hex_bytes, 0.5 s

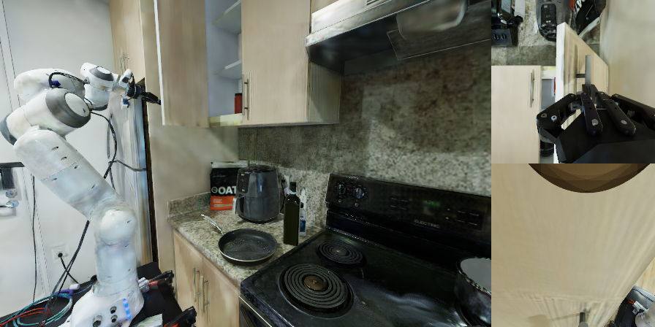R -456 -166 1127, 78 36 52, -56 1 83, 12. Camera 541, 0 15 99, 100 1 0

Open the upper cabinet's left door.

80B84E7E08097FE810FF3
